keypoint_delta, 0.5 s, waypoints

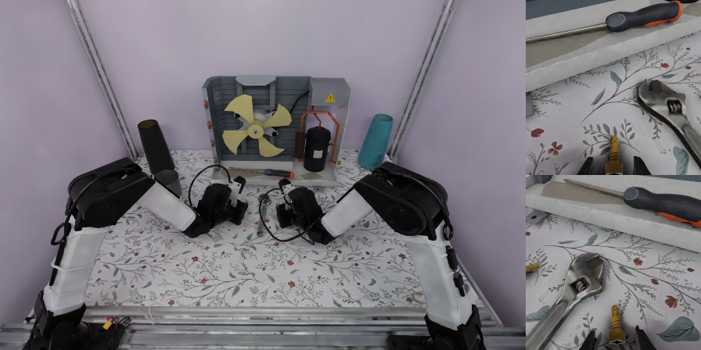R 59 640 591, -37 48 79, 91 3 40, 29. L -80 639 604, 43 49 76, 86 2 -50, 29. Camera 661, -1 64 77, 100 1 0

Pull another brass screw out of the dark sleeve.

R498483501497501498505501502 L500483501505500498497500503
